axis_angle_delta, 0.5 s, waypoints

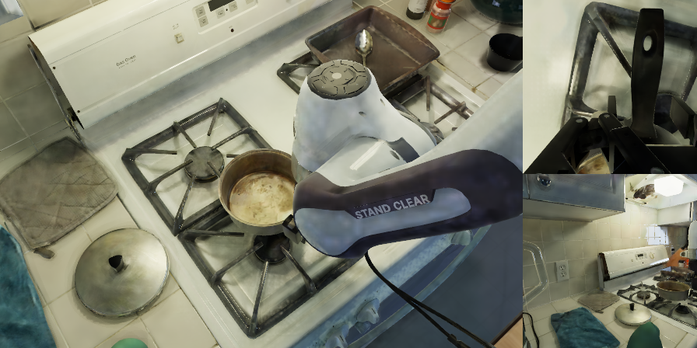R 458 53 59, -2 1 -100, -23 97 1, 55. Camera 227 333 763, 43 -33 -84, -60 -80 0

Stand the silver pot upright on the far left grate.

position: -0.3 -0.3 0.3; rotation: -0.14 -0.99 -0.04 0.5; gripper: 5.5
